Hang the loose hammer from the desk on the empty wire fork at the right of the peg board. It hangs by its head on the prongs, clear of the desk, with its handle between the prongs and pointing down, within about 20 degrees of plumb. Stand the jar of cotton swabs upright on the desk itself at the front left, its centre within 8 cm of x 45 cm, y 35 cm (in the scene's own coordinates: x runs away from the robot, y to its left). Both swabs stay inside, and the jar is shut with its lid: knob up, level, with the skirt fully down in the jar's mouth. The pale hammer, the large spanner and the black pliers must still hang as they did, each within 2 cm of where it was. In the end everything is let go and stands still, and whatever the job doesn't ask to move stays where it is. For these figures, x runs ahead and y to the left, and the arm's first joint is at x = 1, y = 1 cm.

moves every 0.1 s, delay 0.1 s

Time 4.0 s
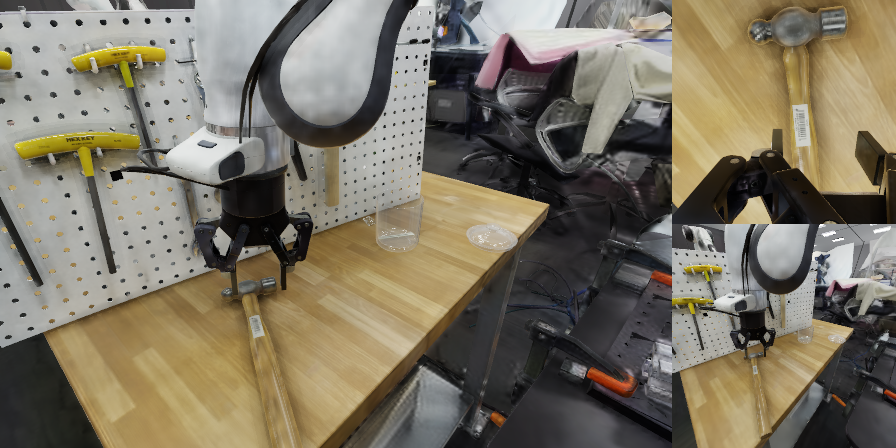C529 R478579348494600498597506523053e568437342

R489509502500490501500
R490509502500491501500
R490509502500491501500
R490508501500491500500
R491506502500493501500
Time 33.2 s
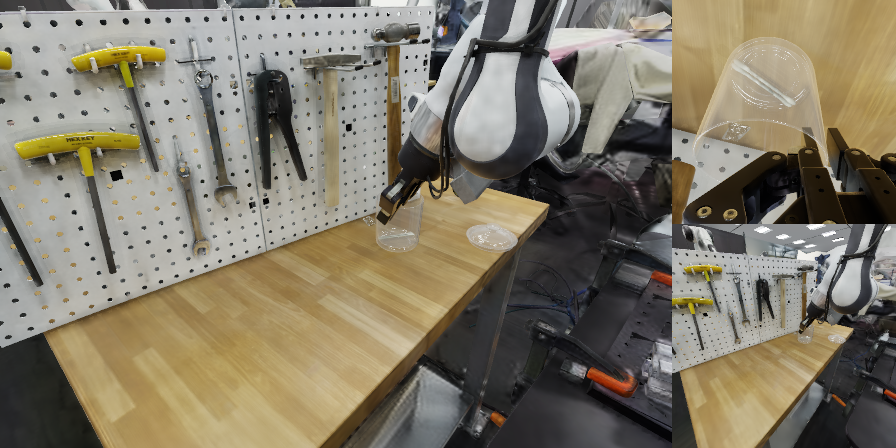C529 R526579398465589529440502420010e583431354

R501498499500500500494
R501498499500500500494
R501498499500500500494
R501498499
R501498499
R501498499
R501498499
R501498499
R501498499
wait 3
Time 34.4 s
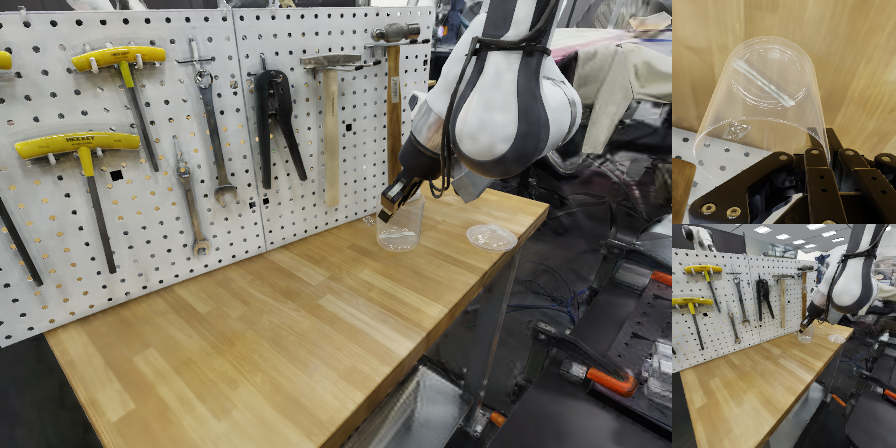C529 R526579398465589529440503420007e583431353

hold
R498477497
R496454494499499500494
R489455481499495500494
R484462468499493499494
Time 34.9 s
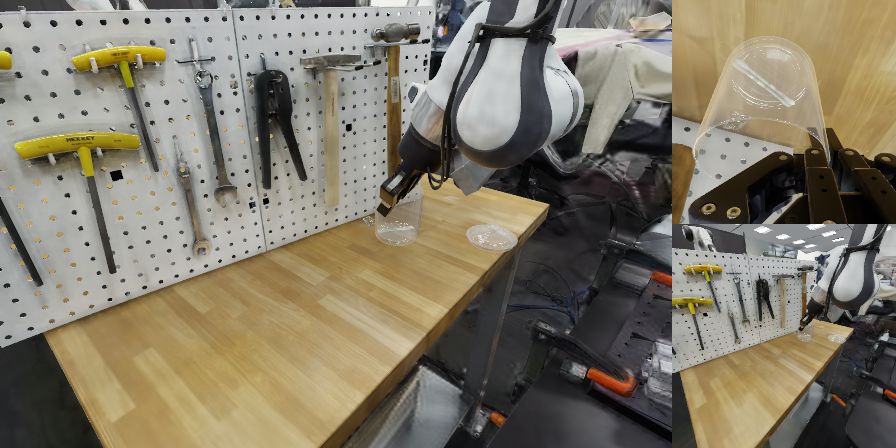C529 R524572397464589529441503419007e585427349

R481477456499491499494
R485490462498493499494
R484499463498493499494
R483503465498493499494
R479504462499492499494
